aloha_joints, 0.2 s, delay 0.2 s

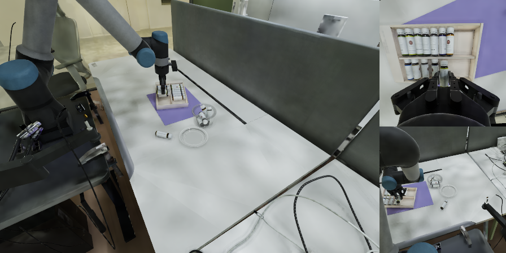R joints -190 -59 114 -142 -89 12, 549 46 67, -5 2 -100, -38 -93 0, 22. Camera 218 -810 583, 38 64 -66, 86 -51 0
[-3.309, -1.032, 1.982, -2.471, -1.562, 0.218, 0.26]

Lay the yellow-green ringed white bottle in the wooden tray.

[-3.311, -1.001, 1.994, -2.530, -1.567, 0.217, 0.11]
